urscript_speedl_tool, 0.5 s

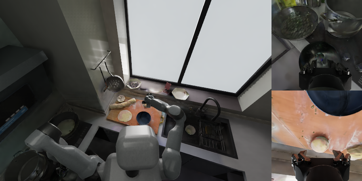R 107 1186 843, 0 88 47, -100 -1 2, 88. L -648 1121 152, -50 84 -19, -41 -4 91, 37. Camera 1499, -2 74 67, 100 3 0

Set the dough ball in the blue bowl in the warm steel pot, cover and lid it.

speedl(in_tool([-0.002, -0.002, 0.037, -0.14, -0.02, -0.27]), a=5) # right
rq_move(0) # right
speedl(in_tool([0.000, 0.000, 0.000, 0.00, 0.00, 0.00]), a=5) # left
rq_move(151) # left
